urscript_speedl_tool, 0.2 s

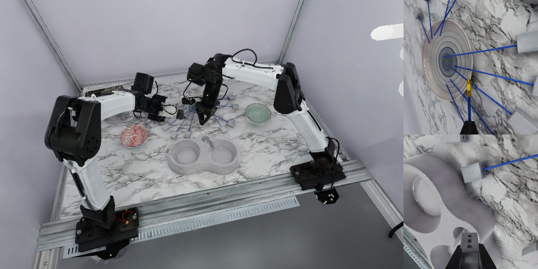R 8 661 566, -23 92 -31, 46 38 80, 15. L -130 664 621, 51 74 43, -27 62 -74, 1. Camera 768, 0 80 60, 100 0 0

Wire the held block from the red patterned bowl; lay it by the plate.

speedl(in_tool([0.000, 0.000, 0.000, 0.00, 0.00, 0.00]), a=5) # right
rq_move(255) # right
speedl(in_tool([0.103, 0.010, 0.030, -0.08, 0.16, 0.15]), a=5) # left
rq_move(255) # left
